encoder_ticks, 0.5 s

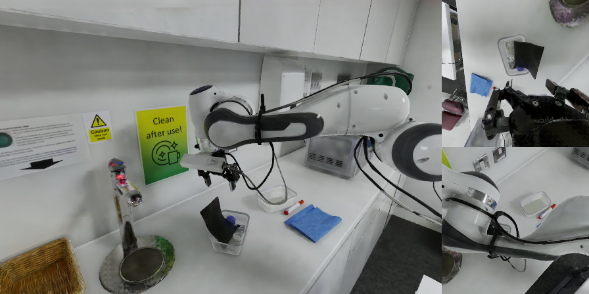R joints 14 38 19 -59 -24 90 96, 669 252 182, 2 -24 -97, 91 41 -8, 87. Camera 165 658 555, 74 -59 -33, -62 -78 1
2202,2484,2269,1377,1779,3076,3137,87

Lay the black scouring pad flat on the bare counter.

2221,2516,2258,1438,1767,3045,3146,87
